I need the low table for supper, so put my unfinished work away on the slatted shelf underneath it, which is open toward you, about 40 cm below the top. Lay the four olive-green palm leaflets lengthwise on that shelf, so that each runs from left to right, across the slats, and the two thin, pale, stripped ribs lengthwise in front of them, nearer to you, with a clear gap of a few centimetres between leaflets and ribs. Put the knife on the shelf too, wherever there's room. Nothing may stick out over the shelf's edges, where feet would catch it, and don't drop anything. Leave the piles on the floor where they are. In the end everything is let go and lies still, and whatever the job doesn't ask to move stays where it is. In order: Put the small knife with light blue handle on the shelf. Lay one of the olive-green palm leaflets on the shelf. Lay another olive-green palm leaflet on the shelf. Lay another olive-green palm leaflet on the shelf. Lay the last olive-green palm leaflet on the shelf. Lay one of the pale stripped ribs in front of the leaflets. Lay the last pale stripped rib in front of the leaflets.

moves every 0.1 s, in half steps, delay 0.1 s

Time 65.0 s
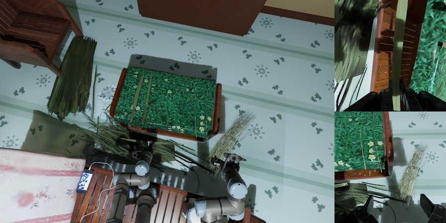C572 R586769267510589545597502475088 L473830298511580559501441580018

L506586554492502502490
L506606561491502504490
L507626558491502504490
L508644554489502505490
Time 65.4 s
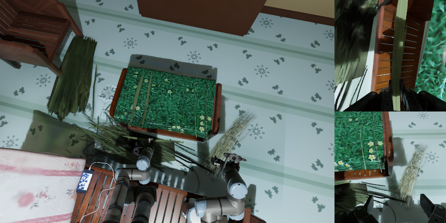C572 R586769267510589545597502475088 L474840304511582557502443582018

L510656545489504505490
L509668535488504503490
L509674520488504503490
L508674506489504505490
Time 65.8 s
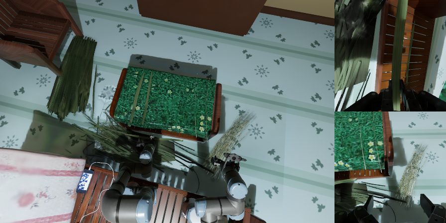C572 R586769267510589545597502475088 L475858310510585552504447585018

L508670492491504504490
L507660480491504504490
L505644472493502504490
L504624468493502504490
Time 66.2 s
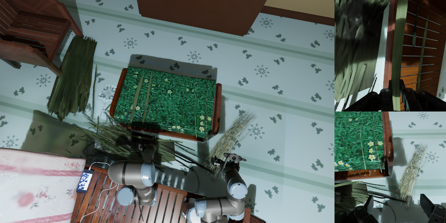C572 R586769267510589545597502475088 L476878310509587548506451587018

L504600468495502503490
L501572473
L501546481
L501526489
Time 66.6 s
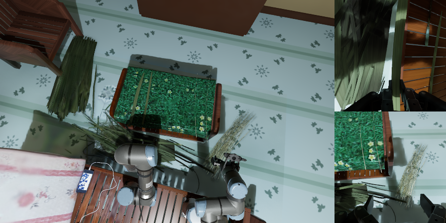C572 R586769267510589545597502475088 L476891307508588546508453588018

L500514494
L501506498
hold
hold
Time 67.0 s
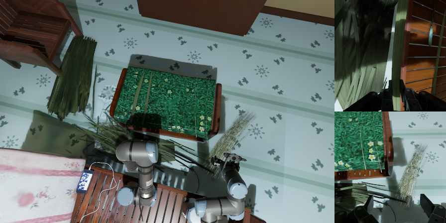C572 R586769267510589545597502475088 L476893306508588546508454588018

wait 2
L499504513
L502512547504500499490
L507524597512500497490
L512540654518500497490
L515556707526500495490
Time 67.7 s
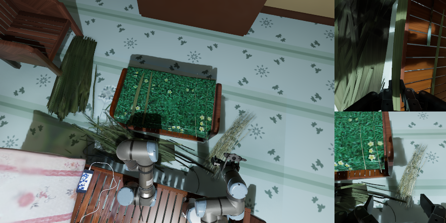C572 R586769267510589545597502475088 L477895311508588547508452587017

L520568747532502496490
L516556701526502495490
L515564715530502496490
L514570720532502496490
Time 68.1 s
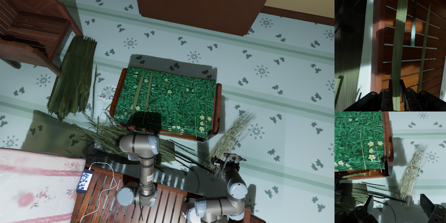C572 R586769267510589545597502475088 L479902336510582557507442581017

L516576732536502495490
L515580730536502495490
L513576707534502495490
L510566673528502497490
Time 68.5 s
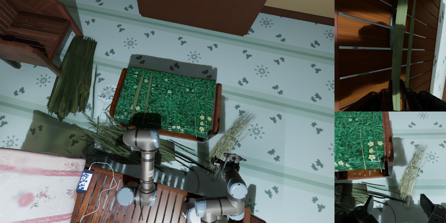C572 R586769267510589545597502475088 L481911363512573568507431573017

L506550627522502498490
L503532582514502498490
L502518547508500500490
L500508525
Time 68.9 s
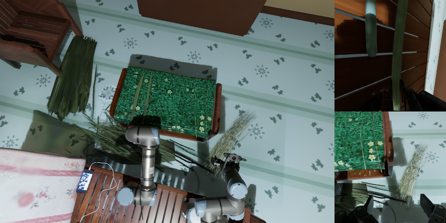C572 R586769267510589545597502475088 L482917380513566574506425565017

L499504513
L500502506
hold
hold
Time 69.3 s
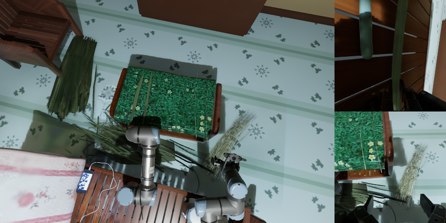C572 R586769267510589545597502475088 L482918382513564575506424564017

hold
hold
hold
L499498498500502500514
L499496498500502500512
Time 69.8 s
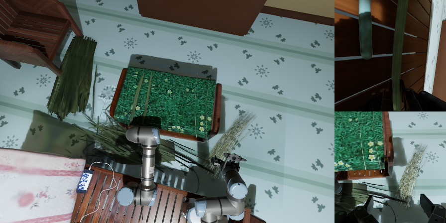C572 R586769267510589545597502475088 L482918382513565575506424564017

L499492496500502500512
L497486495500500500512
L497486497502500499508
L498486499
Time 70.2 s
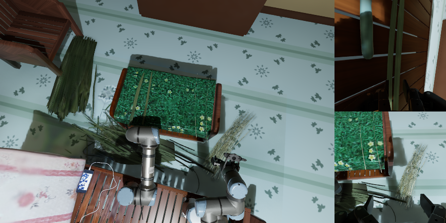C572 R586769267510589545597502475088 L482918382513565575507424565030

L498490501
L501492502
L501494502
L501494502
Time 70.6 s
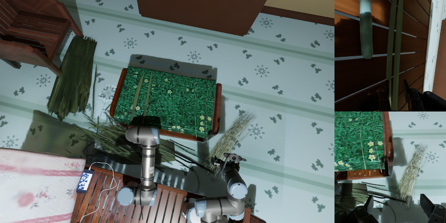C572 R586769267510589545597502475088 L482917381513564575507424564030

L501496502
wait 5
L494498493496500501500
L480494470491500504500
L458488435483500507500
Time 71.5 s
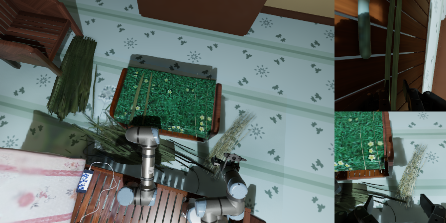C572 R586769267510589545597502475088 L482916381513564575506423564030

L432480392474500511500
L414472345464500514500
L401462298457500516500
L400454255450502515500
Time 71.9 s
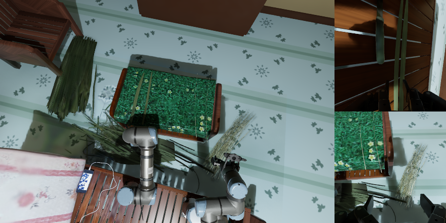C572 R586769267510589545597502475088 L475914370511572569509430571030

L424462299459502511500
L431458276457504509500
L443456261456504507500
L450452240454504506500
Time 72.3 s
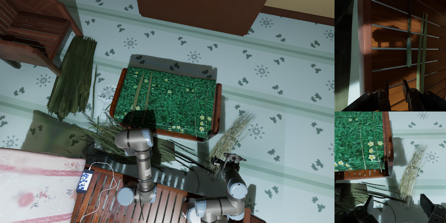C572 R586769267510589545597502475088 L465909344507584555513445582030

L464462292464504505500
L474462298468504502500
L484466322471504501500
L490472354477502500500
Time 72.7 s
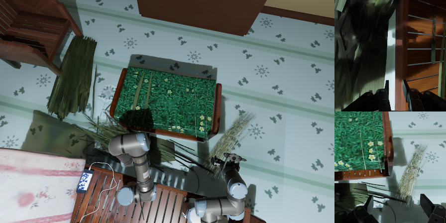C572 R586769267510589545597502475088 L459904318506591540516459590030

L495480396484502500500
L498488436490502501500
L499496465
L500498484
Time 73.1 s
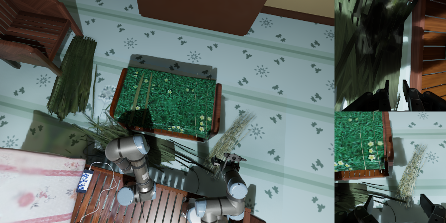C572 R586769267510589545597502475088 L459901304506594533516466593030

L500500492
L499500496
hold
hold
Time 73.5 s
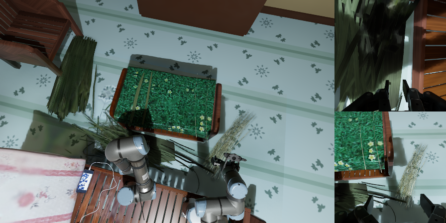C572 R586769267510589545597502475088 L459901302506594532517467593030

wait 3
L499498502
L496486509502502499500
L493468520502508501500
L488444532505512503500
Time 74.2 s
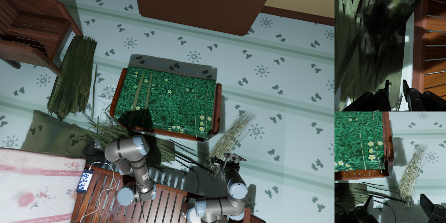C572 R586769267510589545597502475088 L458900302506594532517467593030

L485420543507518504500
L480396549510524506500
L476374550512528507500
L473354546515532509500
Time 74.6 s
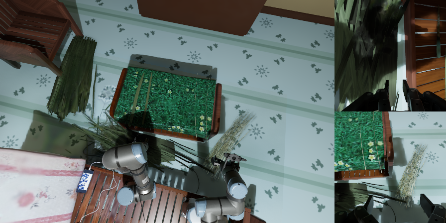C572 R586769267510589545597502475088 L456892307507594534524465591030

L473338538515536510500
L474326526516538512500
L476320512516538514500
L481320497517538516500
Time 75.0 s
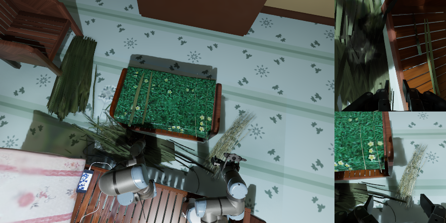C572 R586769267510589545597502475088 L453873312508592539538461584030

L485324481517536516500
L490334470517536516500
L496350460516534514500
L500368454514530515500
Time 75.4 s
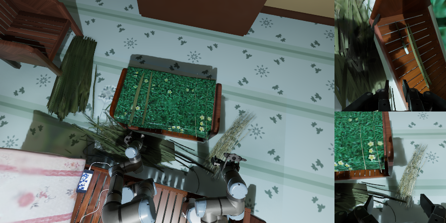C572 R586769267510589545597502475088 L451852310508590544553459574030

L504390453512526513500
L506412459509520510500
L506436467508516508500
L505460478505510505500
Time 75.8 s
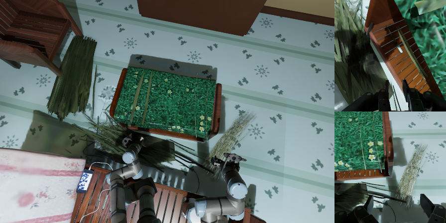C572 R586769267510589545597502475088 L451838305508588547563459566030

L503476489503506503500
L503488495
L501494498
hold
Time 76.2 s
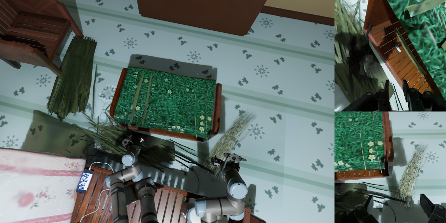C572 R586769267510589545597502475088 L451835303508587548566459563030

hold
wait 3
L499496504
L494488516498504501500
L488474534495510503500
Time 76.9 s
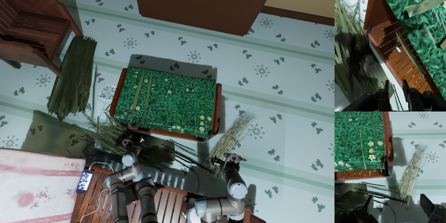C572 R586769267510589545597502475088 L451834303508587548566459563030

L481458555492516508500
L473442579489524511500
L467430604484530517500
L461422626482538517500
